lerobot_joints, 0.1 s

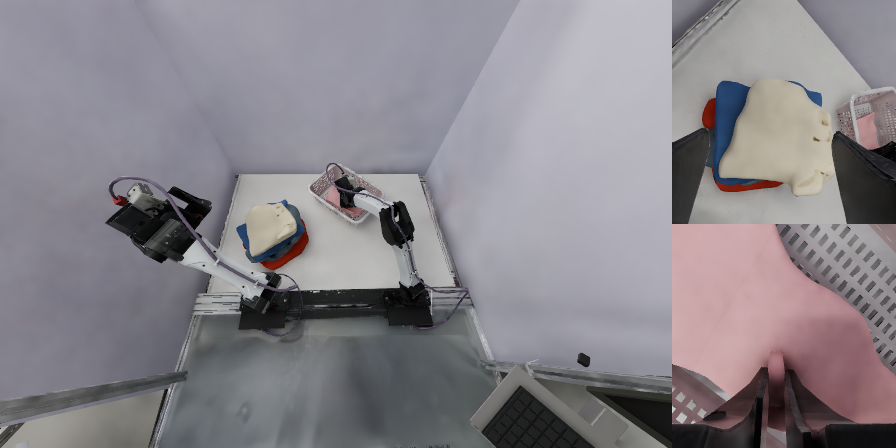R joints 31 130 101 -27 21 24, 487 -65 53, 64 -3 -77, -1 -100 3, 10. L joints 65 63 101 -75 42 -9, 187 430 420, 86 27 -44, 48 -71 52, 87. Camera -177 32 955, 51 -4 -86, -3 -100 3
{"right_j1.pos": 31.4, "right_j2.pos": 130.2, "right_j3.pos": 100.8, "right_j4.pos": -26.8, "right_j5.pos": 21.4, "right_j6.pos": 24.4, "right_grip.pos": 11, "left_j1.pos": 65.2, "left_j2.pos": 62.9, "left_j3.pos": 101.5, "left_j4.pos": -74.9, "left_j5.pos": 42.2, "left_j6.pos": -9.3, "left_grip.pos": 99}

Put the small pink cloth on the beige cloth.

{"right_j1.pos": 31.3, "right_j2.pos": 127.4, "right_j3.pos": 104.5, "right_j4.pos": -30.9, "right_j5.pos": 21.5, "right_j6.pos": 23.2, "right_grip.pos": 0, "left_j1.pos": 65.2, "left_j2.pos": 62.9, "left_j3.pos": 101.5, "left_j4.pos": -74.9, "left_j5.pos": 42.2, "left_j6.pos": -9.3, "left_grip.pos": 99}
